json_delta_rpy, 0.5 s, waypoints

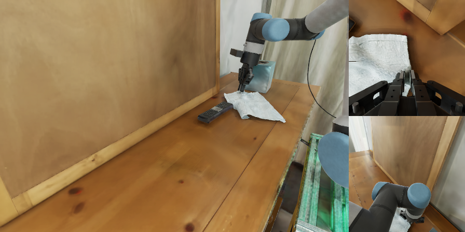R 496 -325 43, 10 15 -98, 58 -81 -7, 9. Camera 232 609 360, 50 -75 -44, -83 -55 0

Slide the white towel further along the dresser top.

{"arm": {"position": {"x": 4.7, "y": -4.2, "z": -3.1}, "rotation": {"roll": -0.6, "pitch": -0.5, "yaw": 0.3}, "grip": 0.00}}
